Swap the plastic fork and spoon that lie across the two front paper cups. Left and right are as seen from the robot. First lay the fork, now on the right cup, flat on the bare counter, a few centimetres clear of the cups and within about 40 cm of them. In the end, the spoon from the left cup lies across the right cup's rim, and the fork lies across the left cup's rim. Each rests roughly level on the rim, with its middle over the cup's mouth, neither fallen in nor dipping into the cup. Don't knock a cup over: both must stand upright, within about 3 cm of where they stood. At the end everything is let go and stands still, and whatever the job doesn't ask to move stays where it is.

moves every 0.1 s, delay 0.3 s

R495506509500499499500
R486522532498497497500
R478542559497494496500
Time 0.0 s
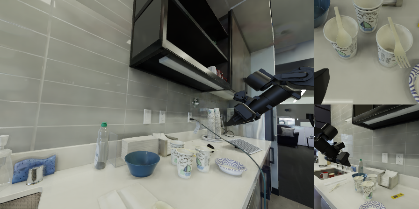C496 R579508371451568555576502566086

R479557573496492496500
R487559568497492496500
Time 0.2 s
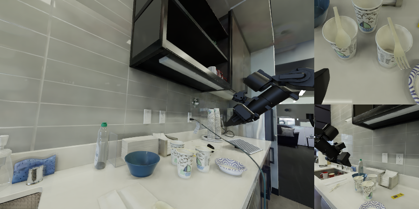C496 R578510373451569554575501566086

R495542546498495498500
R498517519
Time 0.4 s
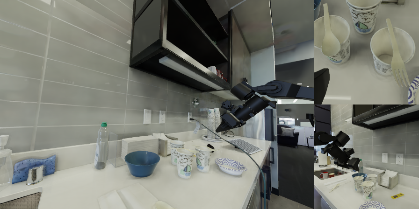C496 R574520386451572550572501569086

R499502504
R499498499
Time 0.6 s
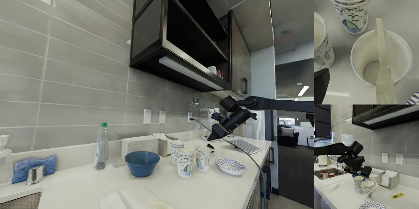C496 R572530397451574546569501572086

hold
hold
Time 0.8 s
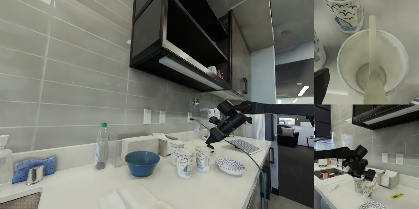C496 R572535402450574544568501574086

hold
hold
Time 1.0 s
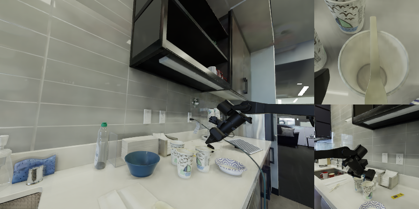C496 R571535402450574544568502574086

R496502504500500500460
R492506507500500500460
R494505505500500500460
R494506505500500500481
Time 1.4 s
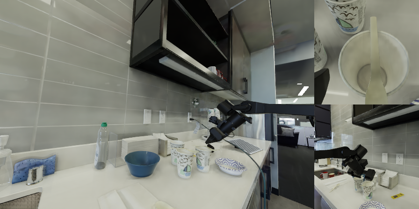C496 R571535402450574544568502574086

R493507506
R494507505
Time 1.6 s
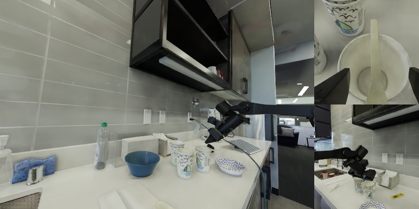C496 R570536403450574544568502574040

R495507504
R496507503
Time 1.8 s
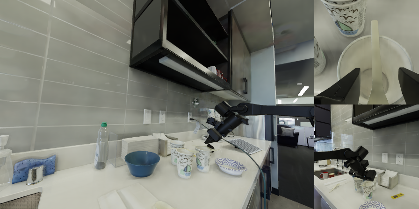C496 R569537404450574544568502574032

R496509503
R497506502
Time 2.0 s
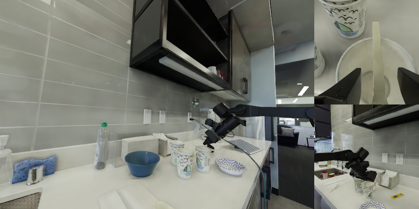C496 R567538405450574544567502574031

R498506501
R498506501
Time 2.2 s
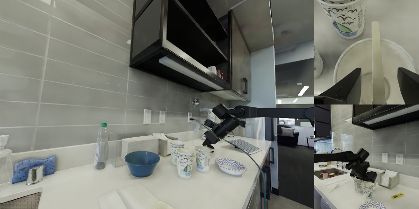C496 R567540406450574545568502574031

R499505501
R499502501
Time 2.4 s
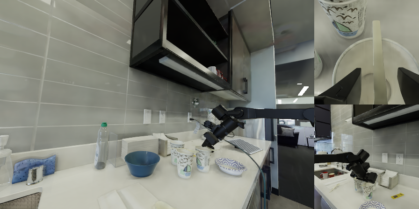C496 R566541406450574544568502574031

R499504500
R500503500
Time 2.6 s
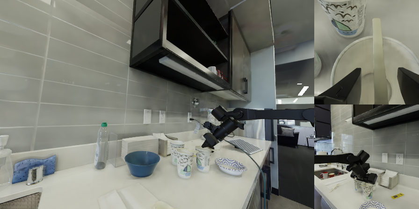C496 R566542406450574544568502574031

R500502500
R500500500500500500469
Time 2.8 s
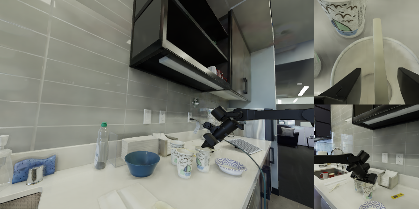C496 R566543406450574544568502574031

R500500500500500500469
R500500500500500500483
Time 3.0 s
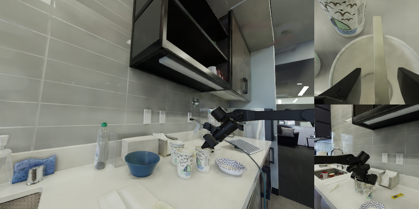C496 R566544406450574544568502574031

R500500500500500500493
R500500500500500500493
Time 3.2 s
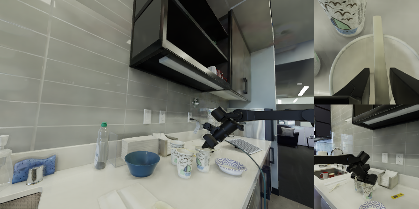C496 R566544406450574544568502574012

R500500500500500500493
R499494499
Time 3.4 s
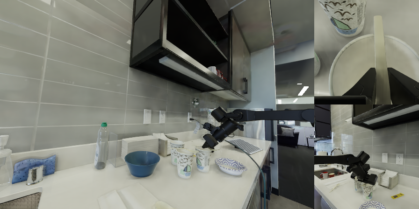C496 R566544406450574544568502574007

R499489498
R499485497
R499486495
R499492497
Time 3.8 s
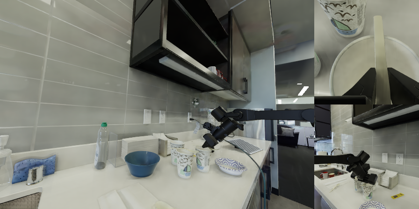C496 R566542406450574544568502574007

R500498499
hold
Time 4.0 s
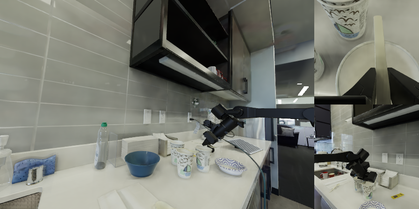C496 R566540406450574544568502574007

hold
hold
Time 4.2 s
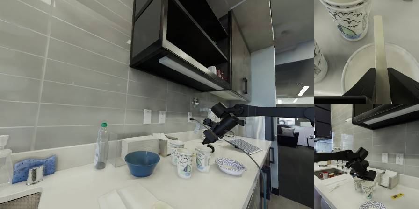C496 R565538405450574544568502574007

hold
R496498492501498500493
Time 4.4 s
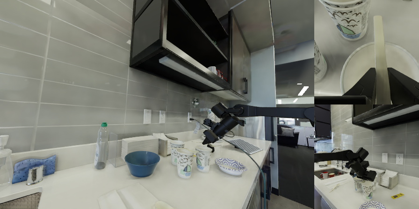C496 R565538405450574544568502574007

R487498470500493500493
R479497443501488501493
R478499425501484501493
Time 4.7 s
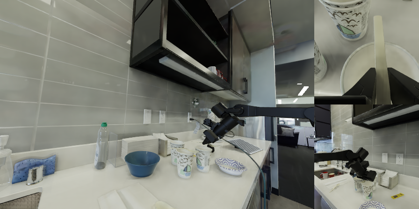C496 R565538405450574544568502574007

R483502422500484501493
R490504432500486501493
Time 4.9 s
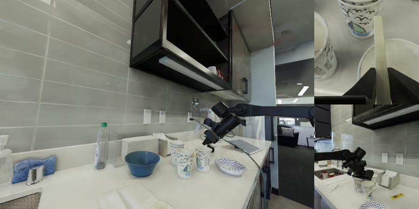C496 R562538397447574542564502577007

R496504456500490500493
R499503481500496500493
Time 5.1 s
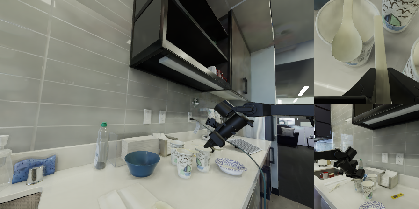C496 R557537382442573536554501584007

R500501496
hold
